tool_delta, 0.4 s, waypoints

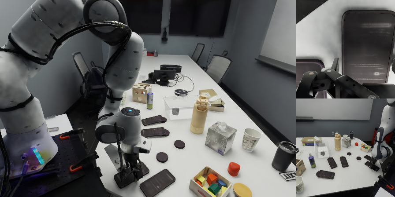R -57 648 525, 0 100 0, -58 0 82, 88. Camera 653, 1 43 90, 100 -3 0

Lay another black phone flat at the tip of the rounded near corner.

R494505445498501502501
